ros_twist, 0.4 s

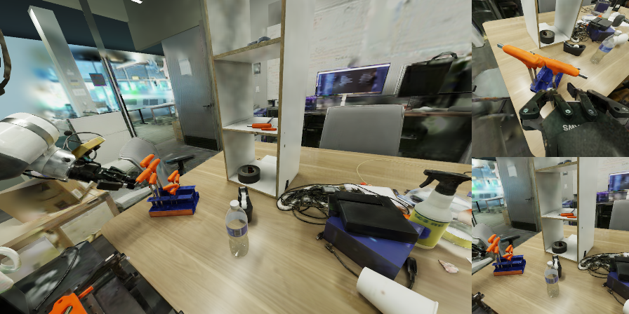R 367 333 191, 65 -41 -64, -51 -86 3, 30. Camera 204 -281 487, 74 54 -41, 56 -83 -8

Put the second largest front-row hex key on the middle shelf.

twist: {linear: {x: 0.001, y: 0.000, z: 0.000}, angular: {x: -0.01, y: 0.00, z: 0.00}}
gripper: {position: 0.030}
